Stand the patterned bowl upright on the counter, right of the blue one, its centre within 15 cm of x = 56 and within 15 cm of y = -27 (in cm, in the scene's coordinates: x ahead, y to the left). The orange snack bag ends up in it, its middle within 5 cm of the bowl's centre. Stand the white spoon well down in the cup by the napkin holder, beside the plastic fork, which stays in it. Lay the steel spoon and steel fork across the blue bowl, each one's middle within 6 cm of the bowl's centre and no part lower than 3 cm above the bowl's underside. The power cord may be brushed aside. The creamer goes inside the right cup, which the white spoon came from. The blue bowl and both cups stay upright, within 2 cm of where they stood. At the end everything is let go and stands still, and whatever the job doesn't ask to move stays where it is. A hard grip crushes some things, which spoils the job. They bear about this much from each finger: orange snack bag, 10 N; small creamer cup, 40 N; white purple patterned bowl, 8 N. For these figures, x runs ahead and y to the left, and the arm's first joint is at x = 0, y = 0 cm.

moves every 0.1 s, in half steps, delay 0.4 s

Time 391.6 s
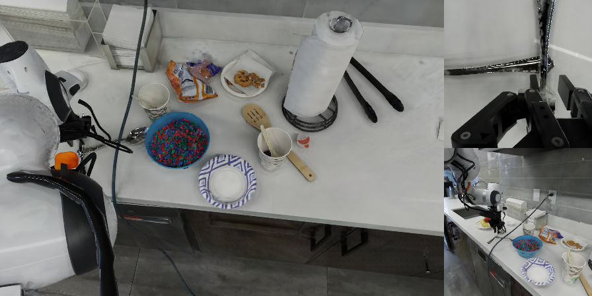C563 R398711364499600497402498479028e444589271

R500534516507498498500
R500530516507498498500
R500524516508500499500
R499518517510500498500
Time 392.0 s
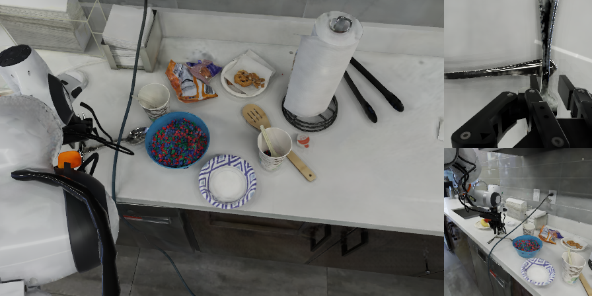C563 R398713364499600496402498479028e444590272

R500514516508500496500
R500512513508498496500
R500512513507500498500
R500512510507500498500
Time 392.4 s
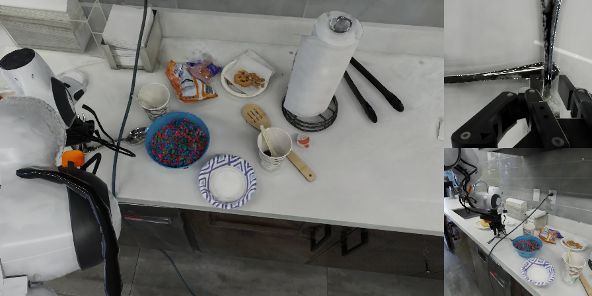C563 R398715364499600496402498479028e444591272

R499510507
R500506503
hold
hold
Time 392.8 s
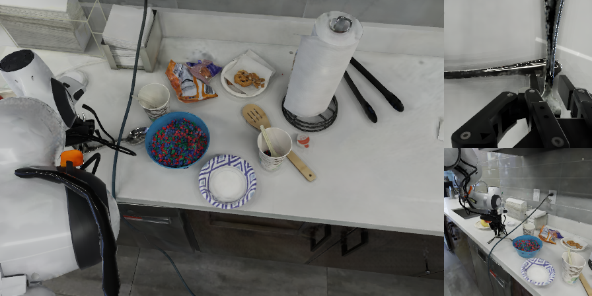C563 R398716365499600499403499478028e443591273

hold
hold
hold
R500498500500500500472
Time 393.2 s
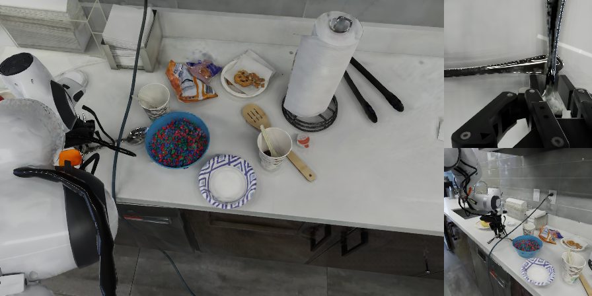C563 R398717366500600500402500478028e443591273

R500498500500500500472
R500498500500500500475
R501500498498500499486
R501500498498500499487
R501498498498500499487
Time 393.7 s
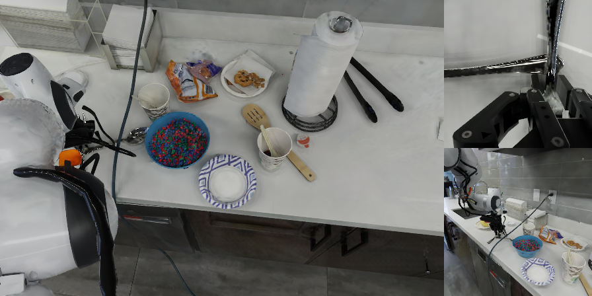C563 R398717366500600500402500478025e443591273

R501498498498500499487
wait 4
R501474498
R501450498
R499410492
R495374483
R518356468497504503490
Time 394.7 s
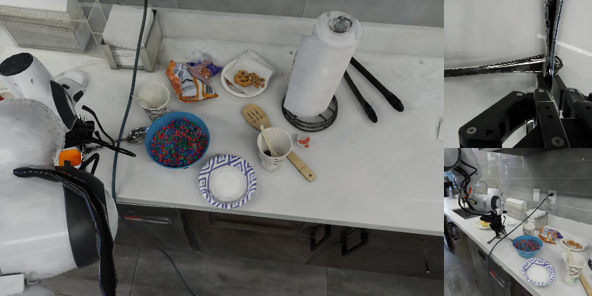C563 R398717366500600500402500478013e443591273

R544352453496508505490
R570384449493512505490
R585418446492514506490
R587444447492514506490
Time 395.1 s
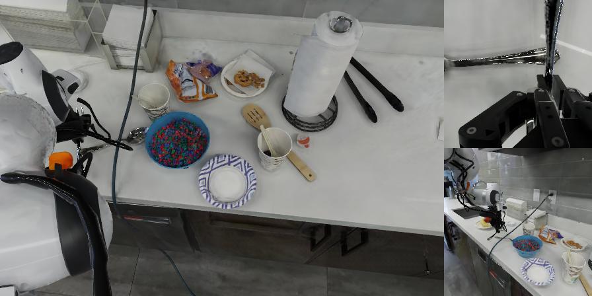C563 R398707366502600500402502479013e443587269

R562468455492510506490
R560470458493510505490
R561468460493510505490
R571462460492512506490
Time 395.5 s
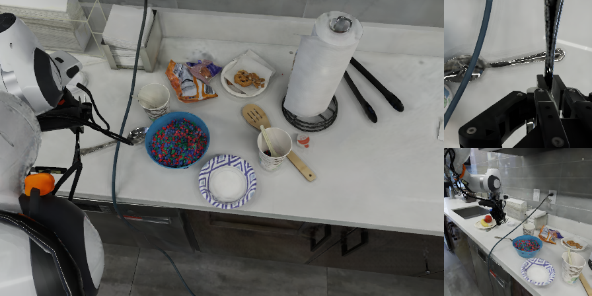C563 R408690362502600498401502488013e445578259

R559466466495508506490
R563462467495508506490
R566462463495510506490
R573460461495512506490
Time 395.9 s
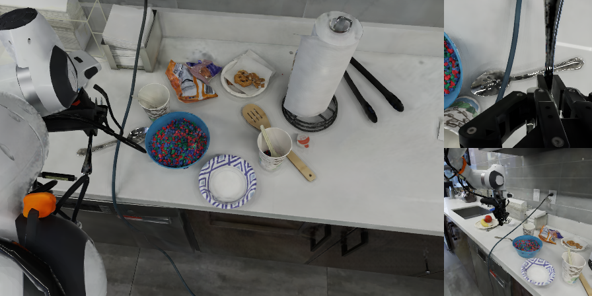C563 R419686358502600495400502496013e447575254

R558466467496508507490
R564470469496510507490
R567474469494514508490
R577476469494516508490
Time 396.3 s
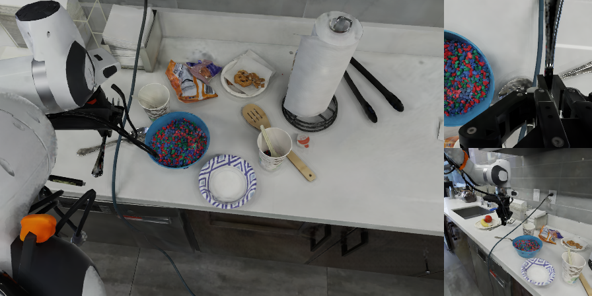C563 R430681355502600492400502504013e449572249

R560480477495512506490
R562492484496510507490
R563504489496510507490
R573514493495512509490
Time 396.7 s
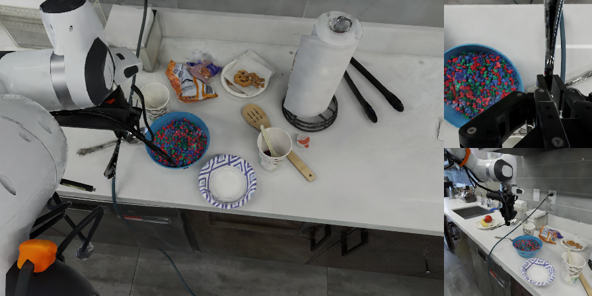C563 R440678352501599489401502512013e450570246

R557512497495508509490
R551530508497506510490
R546546519497506510490
R550558530498508509490
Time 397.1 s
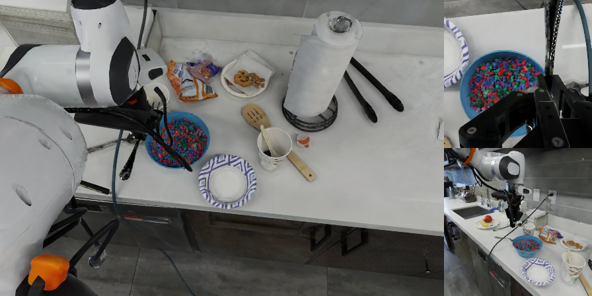C563 R453676349500599487402503522012e453570245

R539550534500506510490
R538560542501504508490
R534564543502504507490
R531566544503504505490
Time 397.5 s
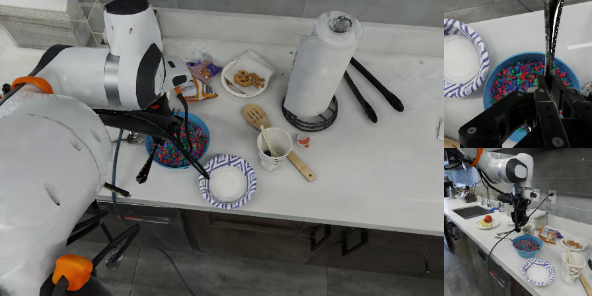C563 R463680348499599483404504528012e455571247

R524552537503502505490
R515548533505500504490
R508540528506498502490
R505538525506496502490
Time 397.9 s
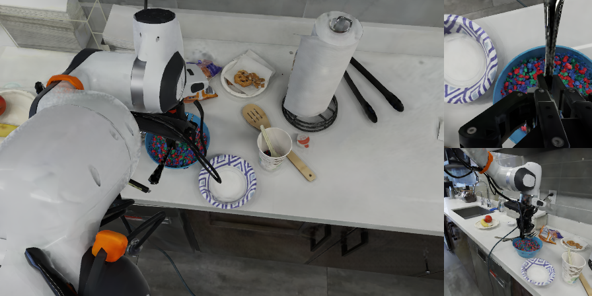C563 R469689350496598481406503533012e459575252

R504534524506498502490
R504530521506498502490
R504522521506498502490
R502520520506498502490
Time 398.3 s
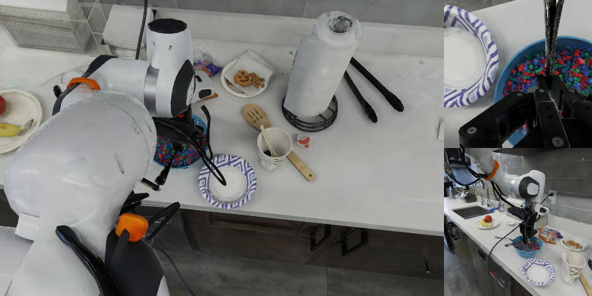C563 R471695351495598480406502534012e461578257

R503520518506498502490
R503524518507498501490
R503526518507498501490
R502522517506498502490
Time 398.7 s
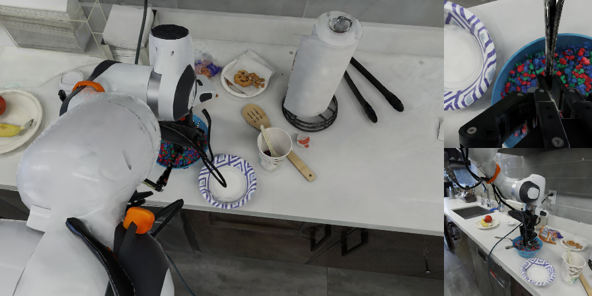C563 R471699352495598480406502534012e462579259

R501516514
R501510514
R503506515507498501490
R503506515507498501490
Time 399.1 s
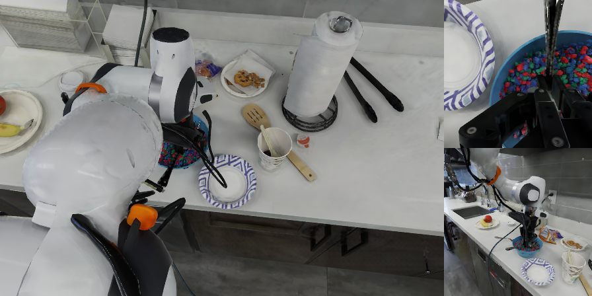C563 R471701352495598481406502534012e462580259

R501506511
R501506506
R502504501
hold
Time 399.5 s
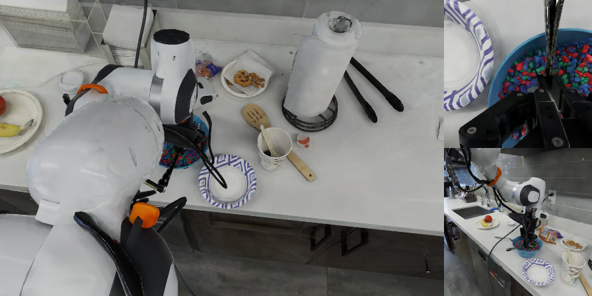C563 R471702353495598482406501534012e462581260

hold
hold
hold
hold
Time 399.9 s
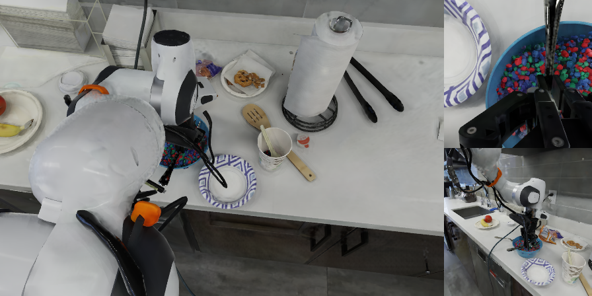C563 R472703354495598483406501534012e462581260

hold
hold
R498498499500500500514
R498498499500500500510
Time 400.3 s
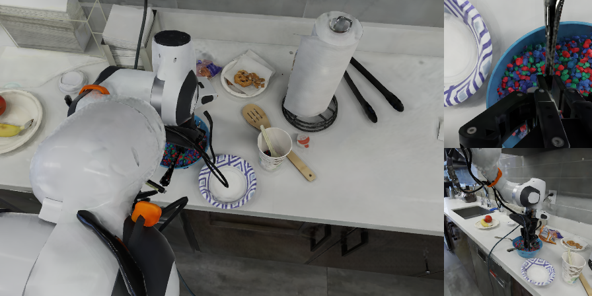C563 R472703354495598483406500533012e462581260

R498498499500500500510
hold
R496498499
R496498499
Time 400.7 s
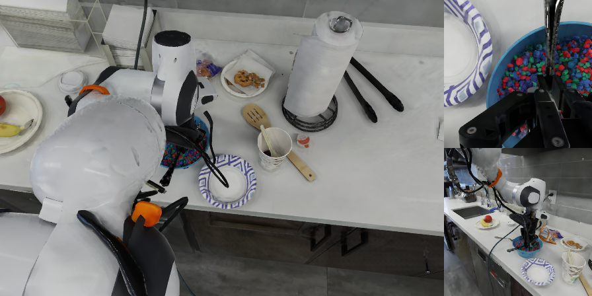C563 R472703354495598483406500533017e462581260

R497498497
hold
hold
hold
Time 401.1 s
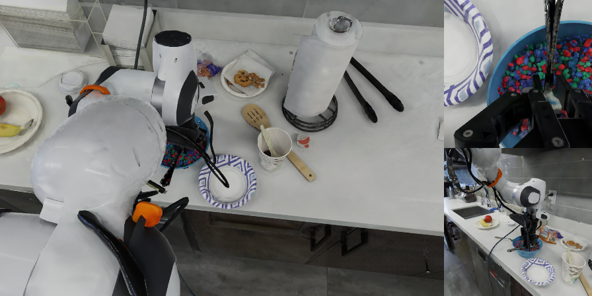C563 R472703354495598483406500533022e463581260

hold
R498464496
R497432495
R474410469498510499500
R450402441498518499500
R429420426498526499500
R418444420500530497500
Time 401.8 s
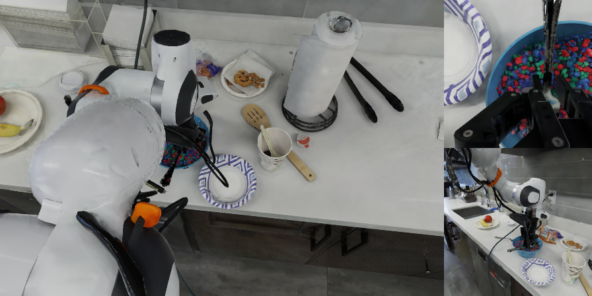C563 R472702355495599484405500533022e462580259

R414462419500532497500
R434478438500526497500
R435486460504534495500
R431490480507546495500
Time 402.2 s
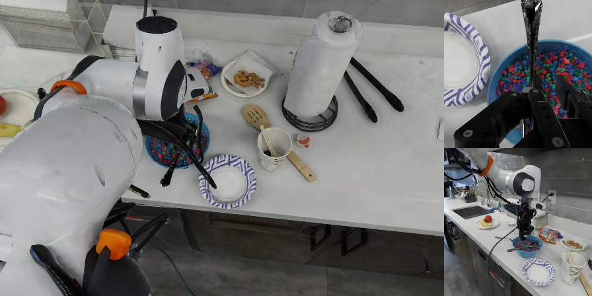C563 R468691351495599485407500537022e459575252

R421494495509554495500
R412496506509558495500
R408498518509560495500
R408500528508562494500
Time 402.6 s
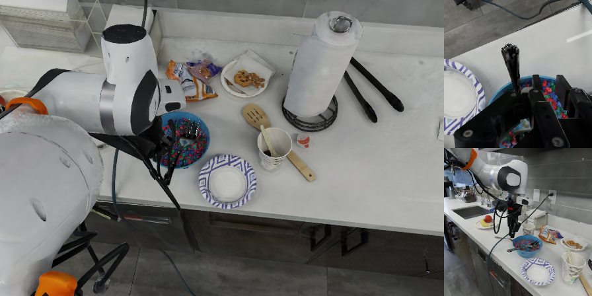C563 R456686341495599486413503550022e453569242

R413508540508562494500
R420514554508562494500
R435528571508554494500
R443540585505548494500
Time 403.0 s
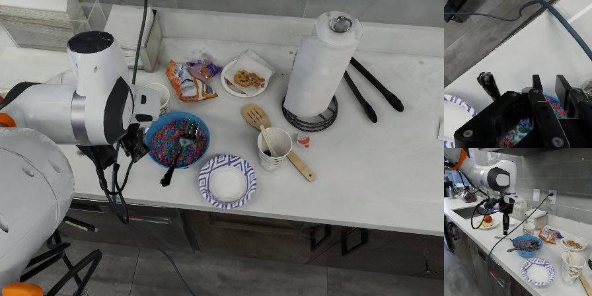C563 R444685341496600491429503571022e450567239

R450544596504540495500
R463538583501530498500
R473538581501524498500
R482534576501520498500
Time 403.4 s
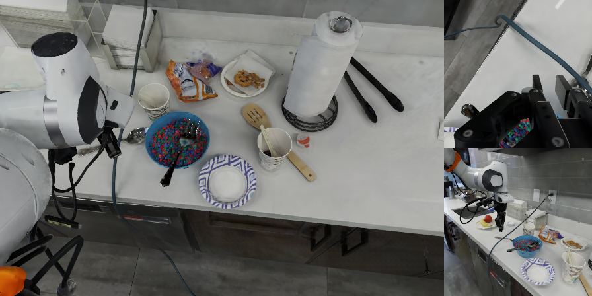C563 R432686346498600497451502587022e448568241

R486530571501520498500
R487528564501518498500
R489526558501514498500
R490524554501512498500
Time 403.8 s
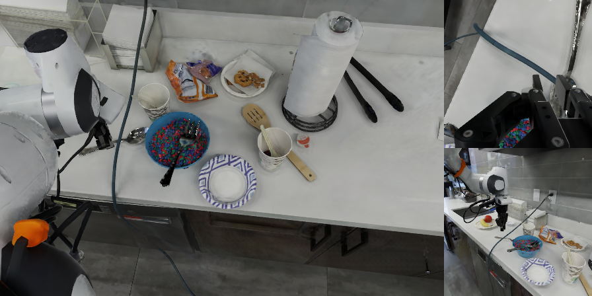C563 R427691354499600498463501593022e448572249

R491522549501512498500
R492520545501512496500
R491520542501510496500
R491520542500510497500
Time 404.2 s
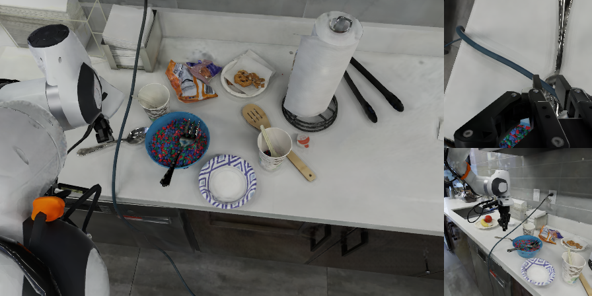C563 R426693359499600499468501595022e448575254

R492518538500510497500
R495516532500508497500
R497514526500506497500
R498512522500506497500
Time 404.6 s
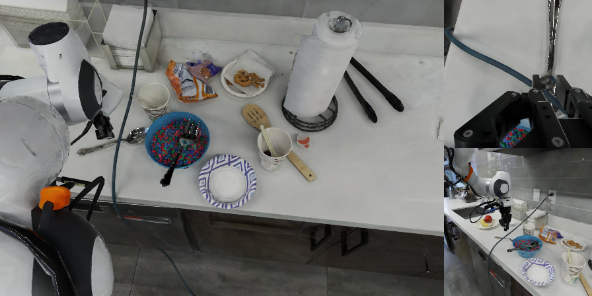C563 R425695363499600500471500596022e448577257

R499510520500506497500
R499510520500506497500
R499510517
R498508512
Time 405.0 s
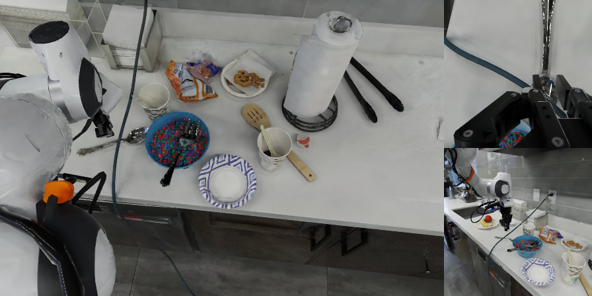C563 R424696365499600500472500596022e448578259

R499504504
hold
R503496497
R502494494
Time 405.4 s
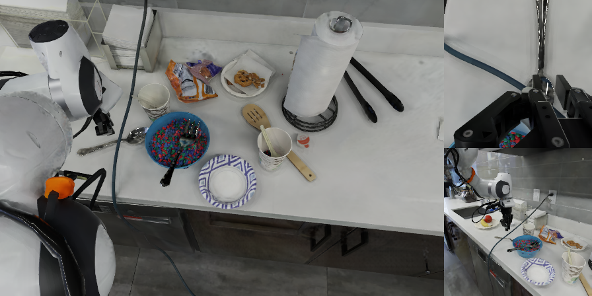C563 R424697367500600500474500597022e447579261

R502496494
R501496493
R501498496
R501496496
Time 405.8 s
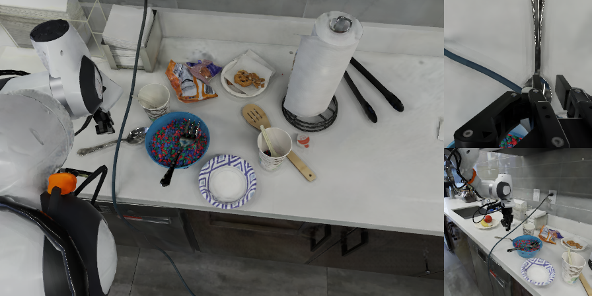C563 R424697368500600500475500597022e447580262

R501496496
R500496497
R500496497
R496490486500484500500
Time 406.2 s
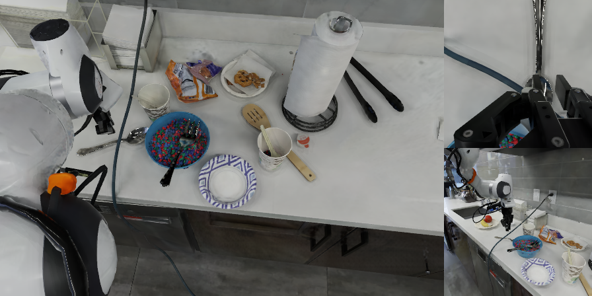C563 R424697368500600500475500597022e447580262

R491484477500468500500
R485482465500454500500
R483482455499446502500
R483486445499444502500
R484488440500442503500
R485492439500442503500
R485494439500442503500
